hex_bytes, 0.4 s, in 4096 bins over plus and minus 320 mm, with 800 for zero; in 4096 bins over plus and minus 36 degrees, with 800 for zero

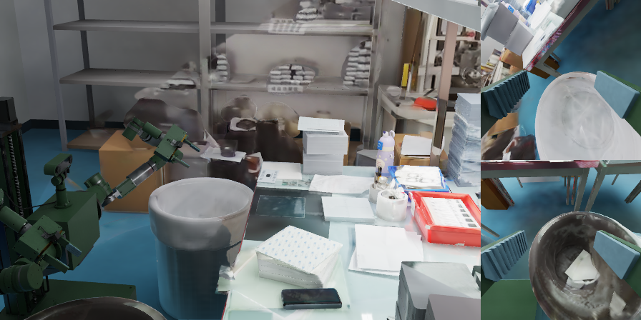R -515 835 1406, 79 60 -10, -13 1 -99, 86. L -214 794 2212, 83 56 -9, -47 58 -66, 86. Base. Camera 873, 0 34 94, 100 0 0

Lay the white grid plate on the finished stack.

8008008008008008000078616E57738D5895B250068008007FE
